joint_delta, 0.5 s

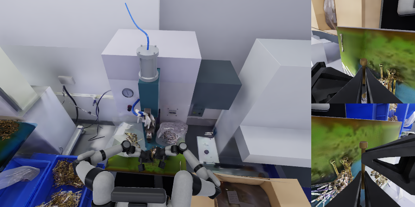R joints -13 44 -28 -109 -55 -58 -42, 373 -29 104, 0 68 -74, 3 74 68, 5. L joints -45 43 -69 -98 -55 -42 -20, 339 -17 107, -9 -66 -75, 4 75 -67, 5. Camera -122 -59 1201, 69 2 -72, 3 -100 0

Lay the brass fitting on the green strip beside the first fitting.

R496500499502501496498496 L502500501501496499508514
